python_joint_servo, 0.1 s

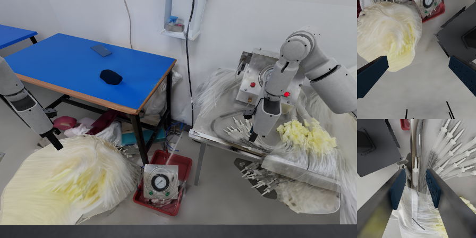R joints -18 71 43 -80 62 121 -23, 444 -275 109, 0 -1 -100, 93 -36 0, 30. L joints -142 -65 125 -107 -62 131 -16, 414 434 129, -4 1 -100, -64 -77 2, 94. Torso joints 142. Base. Camera 60 -1 601, 68 0 -73, 0 -100 0
right.servo_j([-0.319, 1.246, 0.751, -1.389, 1.085, 2.120, -0.393])
right.gripper.move(0.030)
left.servo_j([-2.483, -1.127, 2.186, -1.875, -1.088, 2.292, -0.271])
left.gripper.move(0.094)
torso.move(0.142)
base.move(0.000, 0.000, 0.000)

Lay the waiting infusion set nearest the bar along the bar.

right.servo_j([-0.311, 1.248, 0.753, -1.388, 1.087, 2.124, -0.393])
right.gripper.move(0.029)
